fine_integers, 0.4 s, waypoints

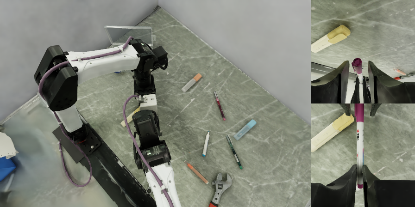R 231 118 88, 39 53 -75, 81 -59 0, 9. L 287 194 78, -14 -17 -98, 79 -62 0, 30. Camera 162 4 748, 21 22 -95, 72 -69 0
23061,11793,8809,-23877,-12085,-8906,923,28749,19375,7767,27248,13241,-3050,2996

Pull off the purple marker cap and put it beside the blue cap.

22854,11357,8813,-23835,-12094,-8841,0,29110,19920,7768,27314,13262,-3014,0
